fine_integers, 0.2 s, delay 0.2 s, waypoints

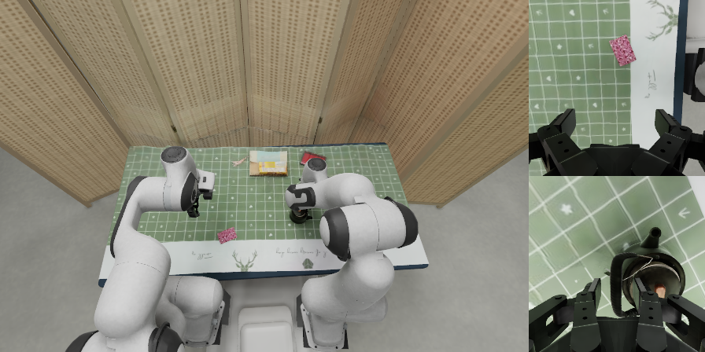R 447 -190 87, -1 0 -100, -88 48 1, 35. L 323 251 317, -1 0 -100, -100 -1 1, 85. Camera -87 -7 1261, 49 1 -87, 3 -100 0
44697,-18991,8748,15922,-26966,-43,3536,32315,25112,31681,22300,-22029,-126,8495

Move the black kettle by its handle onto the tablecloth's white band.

44702,-19191,8948,15910,-26971,-15,0,32285,25112,31731,22254,-21982,-230,8499
